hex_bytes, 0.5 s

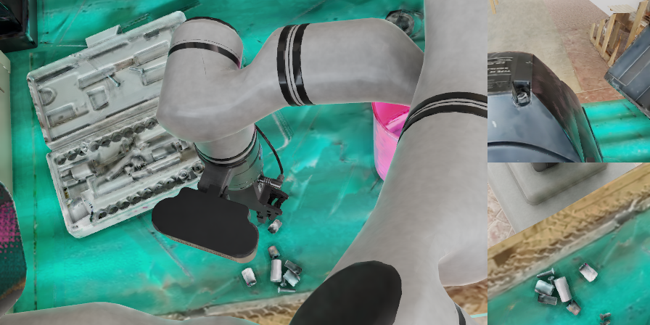R -94 808 285, 0 100 0, -93 0 36, 18. L -475 482 507, 4 57 82, 100 0 -6, 62. Camera 850, -12 91 39, 99 13 0

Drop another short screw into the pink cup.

886800825800800800B24800800800800800800000
